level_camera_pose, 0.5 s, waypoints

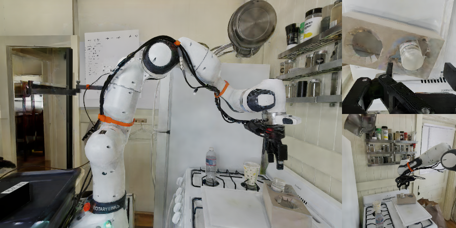R 437 241 668, 12 99 -2, 15 1 99, 73. Camera 456, 0 8 100, 100 -5 0
R609560417512599498515501599073

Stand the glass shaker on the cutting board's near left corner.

R615563416514599498512500599087
